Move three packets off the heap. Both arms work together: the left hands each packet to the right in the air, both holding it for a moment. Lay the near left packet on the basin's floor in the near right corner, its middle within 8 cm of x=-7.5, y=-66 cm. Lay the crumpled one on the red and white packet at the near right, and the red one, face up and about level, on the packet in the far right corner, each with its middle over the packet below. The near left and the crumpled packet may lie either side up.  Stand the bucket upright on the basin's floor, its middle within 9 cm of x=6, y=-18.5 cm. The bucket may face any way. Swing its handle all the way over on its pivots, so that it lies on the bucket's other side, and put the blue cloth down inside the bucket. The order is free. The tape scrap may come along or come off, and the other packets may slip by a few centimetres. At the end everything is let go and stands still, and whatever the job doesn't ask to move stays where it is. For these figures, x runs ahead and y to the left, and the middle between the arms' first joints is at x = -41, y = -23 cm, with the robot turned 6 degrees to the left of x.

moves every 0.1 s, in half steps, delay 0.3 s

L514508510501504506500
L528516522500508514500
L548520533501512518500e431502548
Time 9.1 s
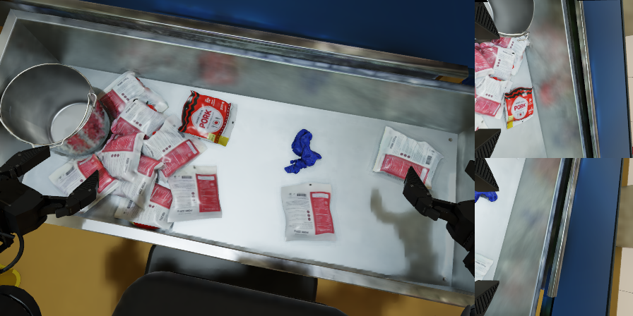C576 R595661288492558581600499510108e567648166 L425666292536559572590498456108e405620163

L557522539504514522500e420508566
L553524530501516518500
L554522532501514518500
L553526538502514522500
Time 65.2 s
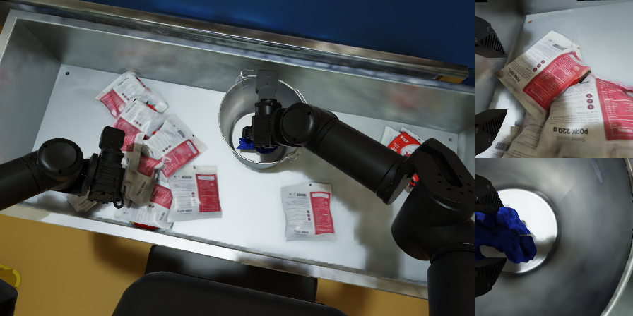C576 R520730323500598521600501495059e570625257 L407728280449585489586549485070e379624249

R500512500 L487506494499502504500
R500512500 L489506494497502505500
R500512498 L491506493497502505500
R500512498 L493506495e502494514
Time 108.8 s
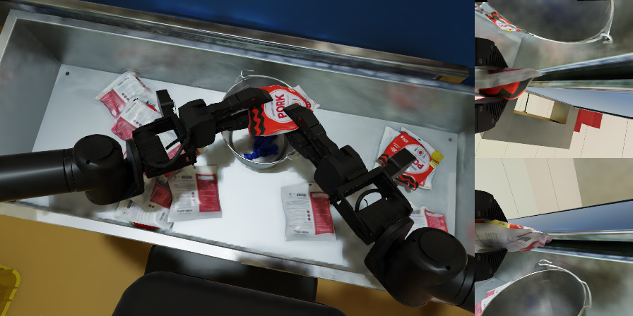C576 R526661312448525581494594467032e621610210 L518664320590520538507406533035e386622263

L504498497
L504498497
L504498497
L504498497
L504498497
L504498497
L504498497
L504498497
L502498498498500498514
L501498496
L499500496500502500530
R498498500500500500471 L495504497500500502524
R500498500500500500472 L467504495498498502525
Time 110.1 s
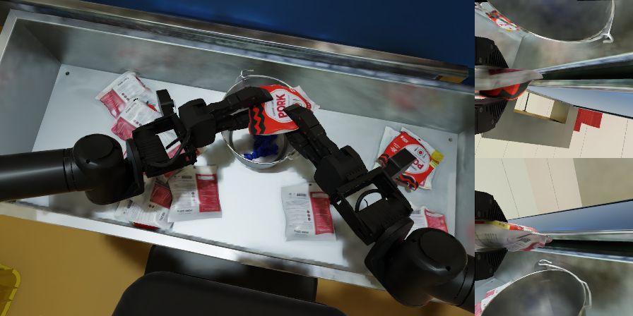C576 R526661312448525581494594467029e621610210 L519663320591520538506406534044e386622263

R500496500500500502472 L441502487498498502515
R511490482 L424504484499496504508
R524486464 L425500478
R525490466 L443502483
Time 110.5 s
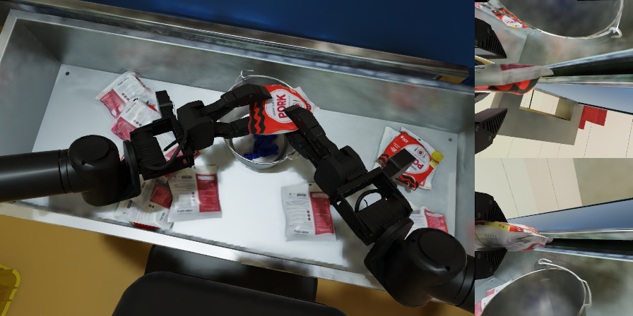C576 R526662312448526581494594466029e621609209 L517661317592518536506406533070e384620261

R528496463500498498490 L441502483
R536498458499494496490 L432500479
R535502464499494496490 L439506486
R541510467501486492490 L467510495
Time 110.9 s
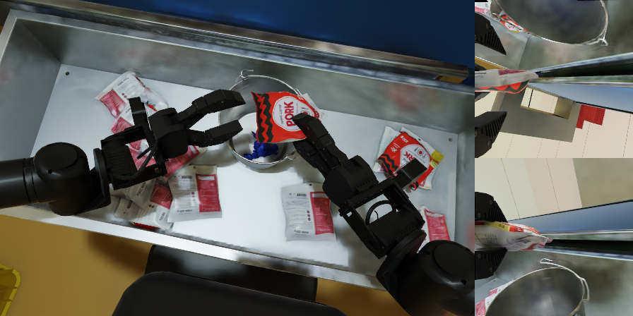C576 R530659306447525581493594467029e624604204 L505659312591518537506406533075e376612255

R551520463500476490490 L484512503
R559522474500482488490 L489512506
R561520478500482488490 L489512506
R558520468500476488490 L489512506
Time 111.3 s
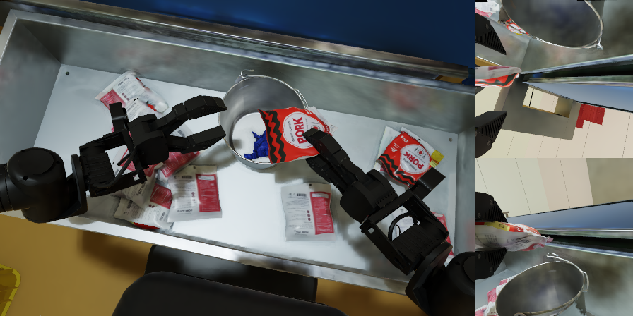C576 R536660298440527575500594466029e626595198 L498657309591518536506406533075e371606251

R561522478502480488490 L489512506
R557522479502480488490 L493512505
R556526471502474488490 L494508503
R551524479500480490490 L496504503
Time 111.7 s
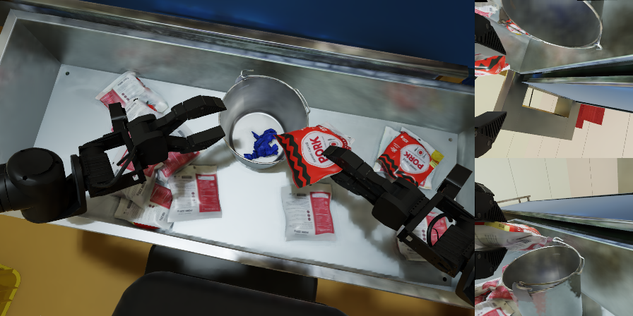C576 R546665291431532565513593467029e627587193 L497658309591519537506406533075e371606251

R548530482500480488490
R540538473502474488490
R534528484500482490490
R524534488501486494490
